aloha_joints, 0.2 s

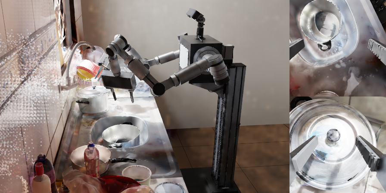R joints 161 -85 -95 -68 19 104 -10, 623 -241 208, 54 21 -81, 34 -94 -1, 54. L joints -156 -80 109 -72 -63 130 73, 466 302 253, -18 -38 -90, -90 43 0, 90. Camera 519 1838 828, -10 -93 -34, -99 10 0
[-2.727, -1.400, 1.903, -1.255, -1.101, 2.267, 1.273, 0.98, 2.803, -1.491, -1.666, -1.194, 0.335, 1.815, -0.168, 0.59]

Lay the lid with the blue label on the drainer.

[-2.727, -1.400, 1.903, -1.255, -1.101, 2.267, 1.273, 1.00, 2.777, -1.510, -1.688, -1.144, 0.318, 1.730, -0.171, 0.60]
